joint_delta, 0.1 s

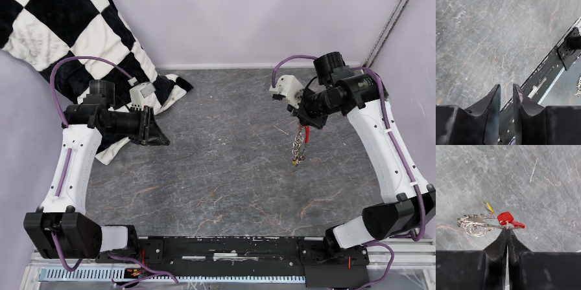R joints 17 86 100 -77 -15 -50, 298 -196 273, 35 39 -86, 91 -37 20, 1. L joints 0 76 76 -64 49 12, 252 182 256, 29 -76 -58, -51 -64 58, 13. Camera -164 9 963, 49 3 -87, 1 -100 -3

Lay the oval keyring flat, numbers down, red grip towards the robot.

R498512515512530505499 L496500500498502501499
